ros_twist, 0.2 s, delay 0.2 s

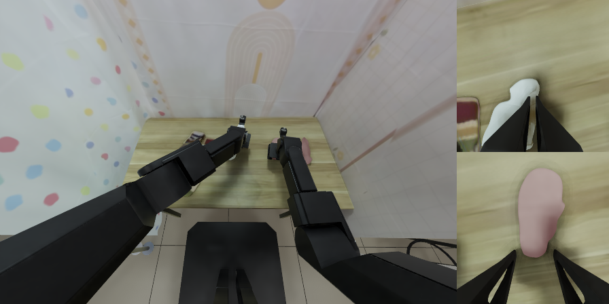R 548 -205 18, 23 -4 -97, -15 -99 1, 61. L 625 -29 22, 38 -12 -92, -25 -97 3, 8. Base. Camera 220 23 629, 50 0 -87, 1 -100 0

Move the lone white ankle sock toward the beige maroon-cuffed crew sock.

right_twist: {linear: {x: -0.023, y: 0.016, z: 0.064}, angular: {x: 0.07, y: 0.12, z: 0.00}}
right_gripper: {position: 0.062}
left_twist: {linear: {x: 0.009, y: 0.023, z: 0.011}, angular: {x: 0.00, y: 0.00, z: -0.02}}
left_gripper: {position: 0.002}
cmd_vel: {linear: {x: 0.000, y: 0.000}, angular: {z: 0.00}}
